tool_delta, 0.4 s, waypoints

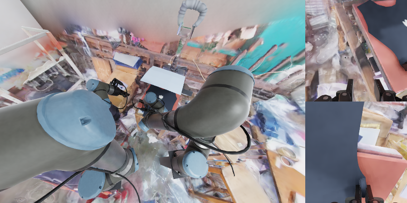R -30 726 464, -17 90 40, -97 -22 7, 9. L -194 626 496, 47 77 44, 76 -11 -64, 34. Camera 747, 6 83 56, 100 -7 0

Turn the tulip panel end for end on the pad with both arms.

R502499497499500498491 L500500500500500500501
